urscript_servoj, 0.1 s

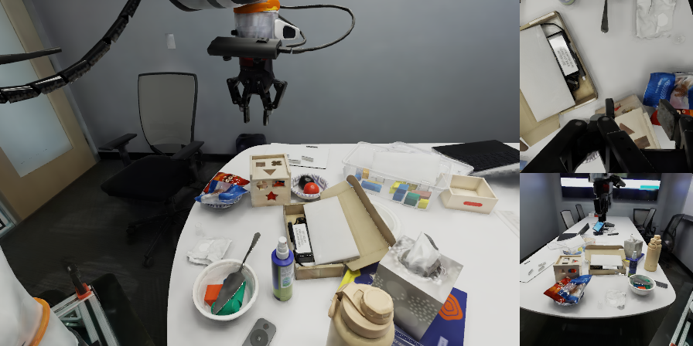R joints 7 -1 4 -110 1 106 -15, 527 99 382, -7 0 -100, -41 91 3, 46. Camera 134 -337 602, 57 63 -54, 72 -69 -5
servoj([0.1155, -0.0180, 0.0657, -1.9247, 0.0091, 1.8478, -0.2627])
rq_move(120)

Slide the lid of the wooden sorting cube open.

servoj([0.1335, 0.0893, 0.0829, -1.8322, -0.0111, 1.8814, -0.2961])
rq_move(123)
